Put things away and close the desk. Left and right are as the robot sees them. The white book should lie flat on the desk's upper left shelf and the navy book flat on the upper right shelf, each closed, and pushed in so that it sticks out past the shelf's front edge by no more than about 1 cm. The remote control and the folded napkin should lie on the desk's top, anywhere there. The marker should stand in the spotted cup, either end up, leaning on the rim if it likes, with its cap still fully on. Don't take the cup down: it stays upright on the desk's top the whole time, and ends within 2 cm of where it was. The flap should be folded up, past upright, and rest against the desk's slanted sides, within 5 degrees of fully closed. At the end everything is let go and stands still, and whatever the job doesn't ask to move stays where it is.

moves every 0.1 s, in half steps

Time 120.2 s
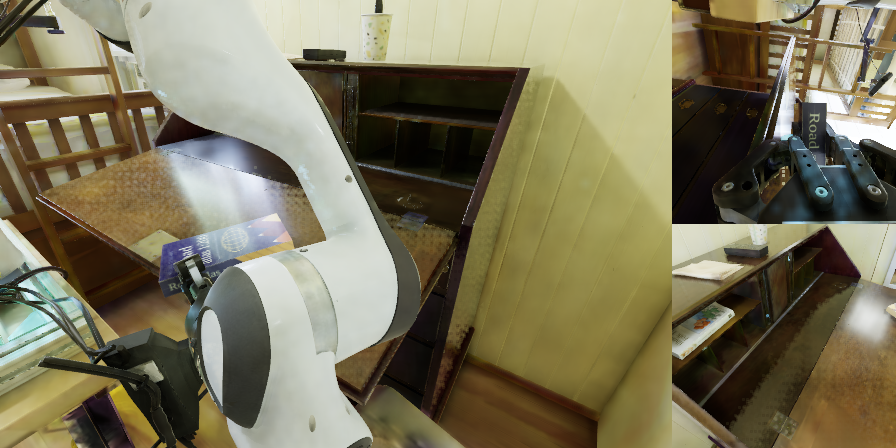C528 R445573350437510577484401499028e439481352

R509400535504506501472
R492434519506508502490
R483456509508508503490
R479464507506508505490
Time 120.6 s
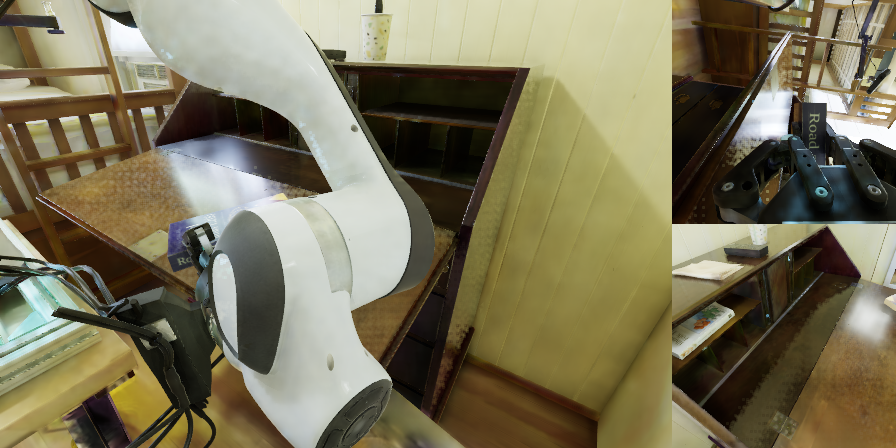C528 R447567352437511577483401500028e437474354

R482466506508508503490
R488466506506506502490
R494472505506504499490
R499480502
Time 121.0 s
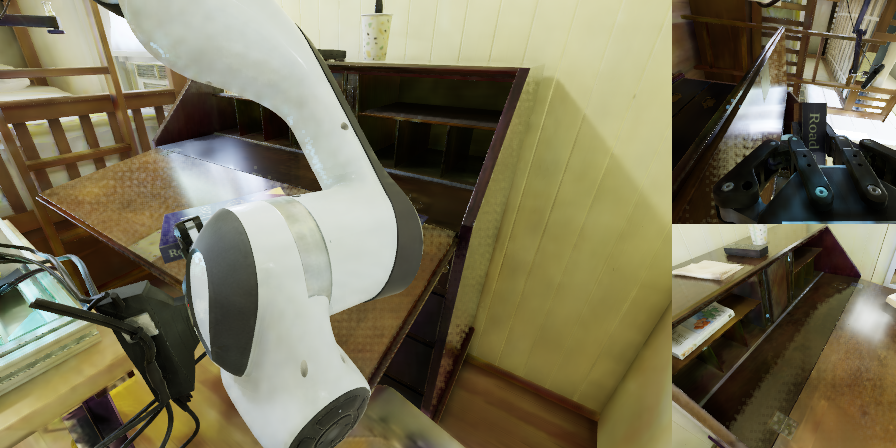C528 R445564353439508579485401499028e437473354

R500490500
hold
R498504499
R497506498
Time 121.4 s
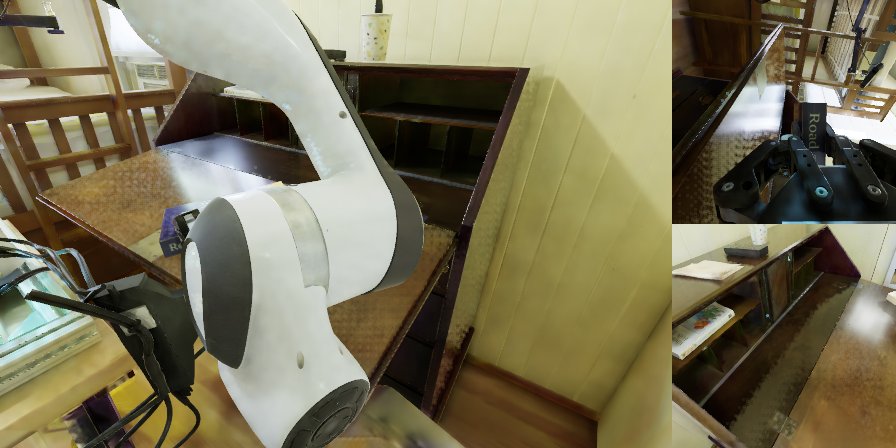C528 R446562354440508580484401498028e436471354

R497506498
R518494516502502501490
R539482535500508503490
R559470554502514504490
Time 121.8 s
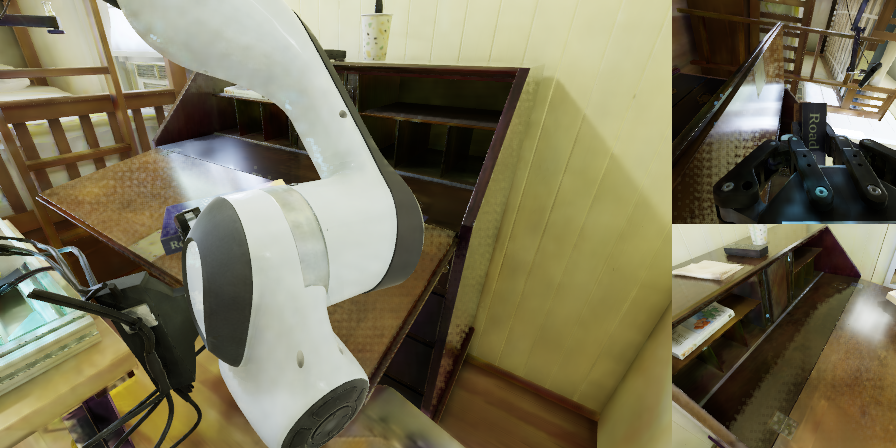C528 R446561354440507580484401497028e436471354

R557474547499512504490
R565466553498514506490
R571462555498516506490
R581458566499520507490
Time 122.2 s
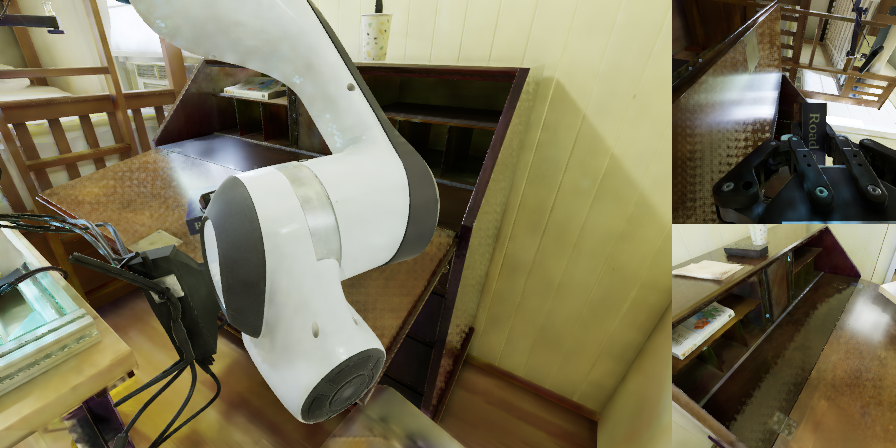C528 R454557362446506584485401497028e435468355

R565466550498516506490
R565466553498516509490
R570464557498518509490
R578458566498520509490
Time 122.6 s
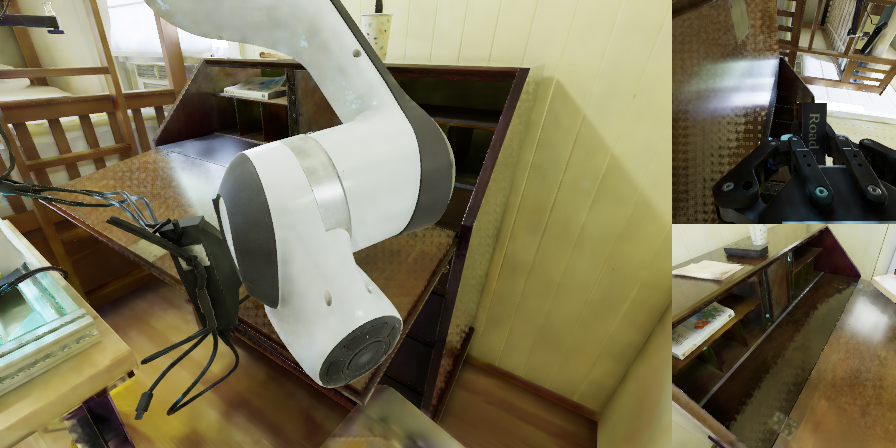C528 R462552369451505587486401498028e434466356

R562466551499516507490
R562464554499516507490
R569462558498518509490
R577460567500522510490
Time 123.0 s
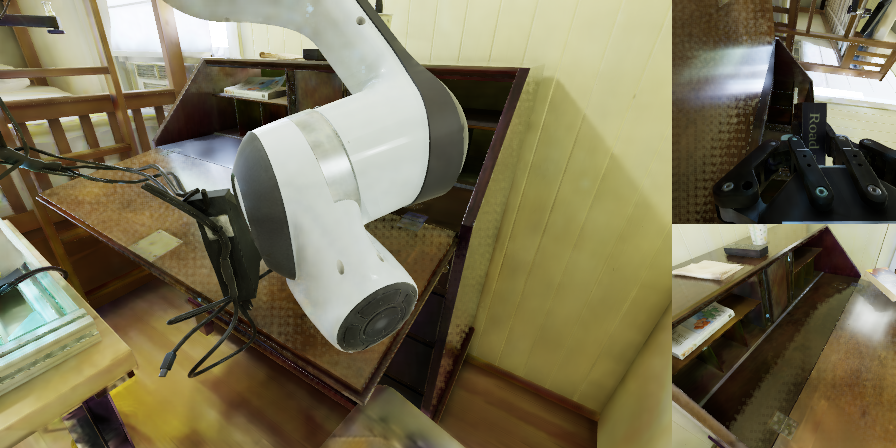C528 R470547376457503590488401497028e433463358

R562470554498518509490
R563472556497518508490
R567472560497520508490
R577470570498524509490
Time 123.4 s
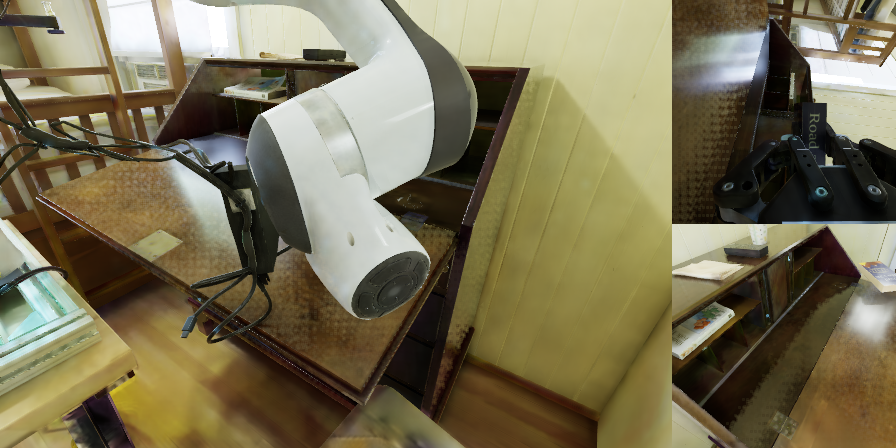C528 R477542383462501593489401497028e432461359

R561476558497520508490
R562476561497520508490
R566476564498522509490
R576472575498524509490
